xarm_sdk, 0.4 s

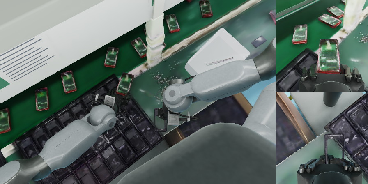R 250 -239 67, 0 0 -100, 51 86 0, 8. L 480 -138 43, 49 -51 -71, -73 -68 -1, 61. Camera 114 -9 1080, 29 -17 -94, -51 -86 0
right.set_servo_cartesian([250.1, -239.5, 66.8, 180.0, -0.2, 149.0])
right.set_gripper_position(77)
left.set_servo_cartesian([479.7, -138.4, 43.3, -179.6, -45.0, -47.2])
left.set_gripper_position(576)

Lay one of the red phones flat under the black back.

right.set_servo_cartesian([247.2, -268.3, 68.2, 180.2, -0.2, 135.4])
right.set_gripper_position(0)
left.set_servo_cartesian([421.2, -161.3, 41.2, -180.1, -44.7, -53.2])
left.set_gripper_position(190)
